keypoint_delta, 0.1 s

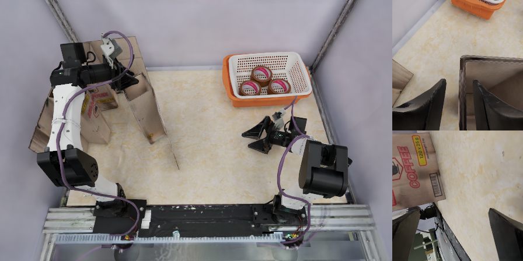R 193 883 450, -79 39 47, 40 91 -9, 87. L -239 629 573, 80 35 50, 53 -2 -85, 33. Camera 961, -2 87 49, 100 3 0

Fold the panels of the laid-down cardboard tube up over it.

R500500500500500500500500500 L503500498496501505501500497
